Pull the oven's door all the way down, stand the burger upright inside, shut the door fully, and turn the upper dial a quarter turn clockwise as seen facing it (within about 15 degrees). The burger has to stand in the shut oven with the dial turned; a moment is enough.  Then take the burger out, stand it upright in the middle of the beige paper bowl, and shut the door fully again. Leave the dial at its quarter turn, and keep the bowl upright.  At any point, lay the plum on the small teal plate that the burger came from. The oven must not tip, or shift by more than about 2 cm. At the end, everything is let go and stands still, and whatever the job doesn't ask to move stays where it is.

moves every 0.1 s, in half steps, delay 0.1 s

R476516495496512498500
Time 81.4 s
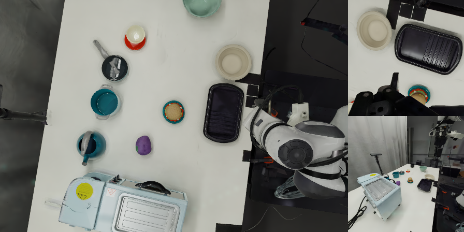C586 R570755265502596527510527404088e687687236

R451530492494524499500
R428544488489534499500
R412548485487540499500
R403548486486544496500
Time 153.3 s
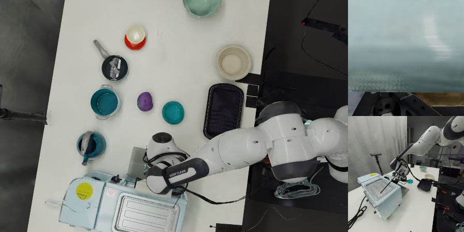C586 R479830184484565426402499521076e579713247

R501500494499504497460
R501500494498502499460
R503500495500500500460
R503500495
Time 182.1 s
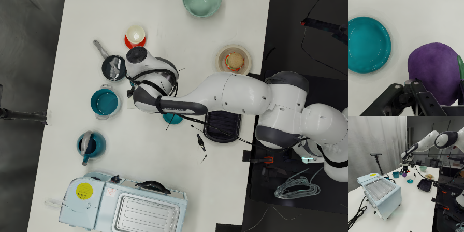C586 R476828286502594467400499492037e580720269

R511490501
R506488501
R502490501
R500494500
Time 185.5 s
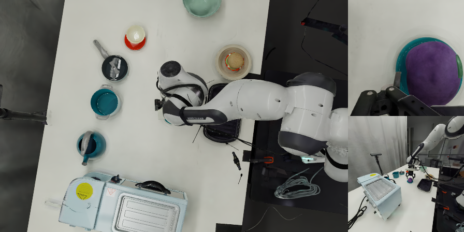C586 R503838277502594466400500492083e590704265

R500390538
R508366548
R517356552
R522356552
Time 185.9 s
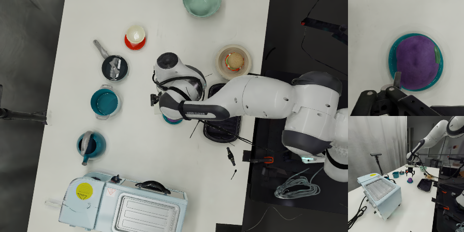C586 R499823282500593464400497492083e593701265

R526400539503500493500
R528442524505500494500
R530478512506500492500
R530496507505500489500
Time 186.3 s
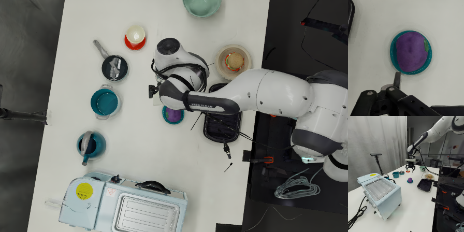C586 R499811286499593464400496492083e598697265

R531498505505500489500
R528498506504500491500
R523496507503502493500
R518496504503502495500
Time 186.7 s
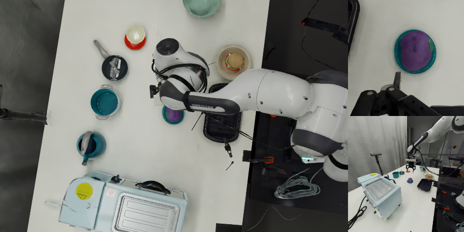C586 R501811286502594465400499491083e598697265

R513494501
R507494499
R505494498
R504496497
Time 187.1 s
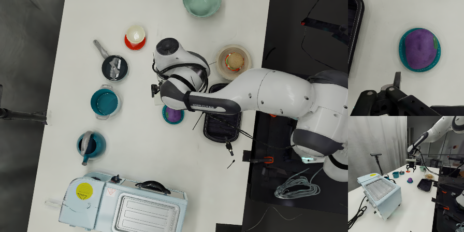C586 R502811287503594466400501492083e598696265

hold
hold
hold
hold
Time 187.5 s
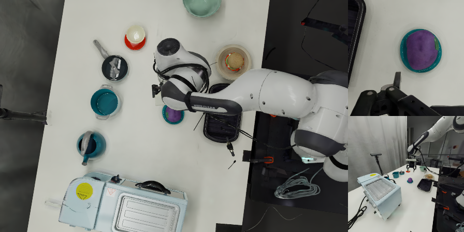C586 R503810286503594466400501492083e599696264

hold
hold
hold
hold
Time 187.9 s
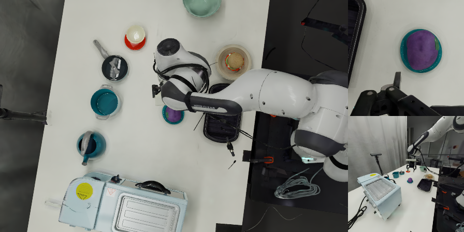C586 R503811286503594466400501492083e599696264

hold
hold
hold
hold
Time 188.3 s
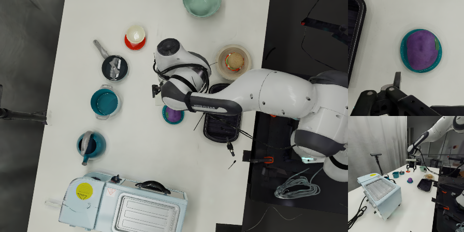C586 R503811286503594466400501492083e599696264

hold
hold
hold
hold
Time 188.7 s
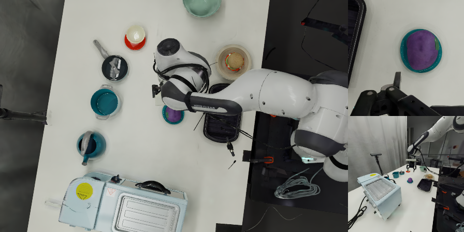C586 R503811286503594466400501492083e599696264

done
